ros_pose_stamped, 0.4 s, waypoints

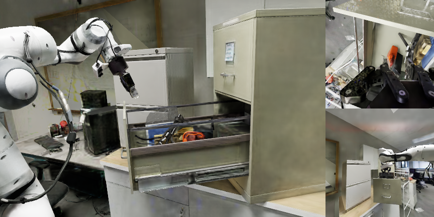R 486 23 481, 12 -44 -89, 62 73 -28, 39. Camera -198 -579 634, 80 55 -23, 55 -83 -6
pose: {position: {x: 0.4863, y: 0.0233, z: 0.4813}, orientation: {x: 0.310, y: 0.921, z: -0.196, w: 0.134}}
gripper: {position: 0.0392}

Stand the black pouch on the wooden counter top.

pose: {position: {x: 0.5703, y: -0.0726, z: 0.4630}, orientation: {x: 0.445, y: 0.883, z: -0.105, w: 0.106}}
gripper: {position: 0.0444}
